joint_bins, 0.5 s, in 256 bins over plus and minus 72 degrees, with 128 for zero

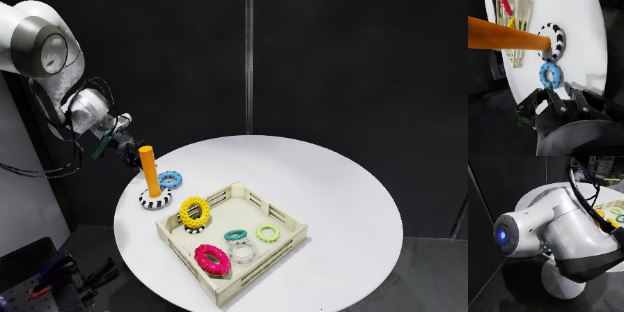R joints 25 52 24 -92 -67 105 55, 548 318 51, 36 -62 -69, -35 60 -72, 37. Camera 191 -506 568, 60 64 -49, 72 -69 -2

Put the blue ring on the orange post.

126 131 125 127 125 132 129 110
